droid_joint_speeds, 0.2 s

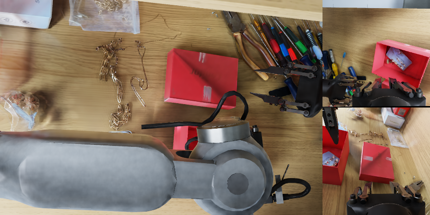R joints 102 -51 -146 102 -10 8 -67, 377 -185 57, 28 68 -68, 94 -7 32, 42. L joints 23 -65 56 -122 67 11 74, 268 -112 105, 28 -41 -87, -11 88 -46, 19. Camera 136 210 859, 21 -25 -94, 1 -97 26

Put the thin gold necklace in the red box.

[0.00, 0.00, 0.00, 0.00, 0.00, 0.00, 0.00, 0.52, -0.20, 0.32, -0.03, -0.08, -0.19, -0.15, -0.20, 0.79]
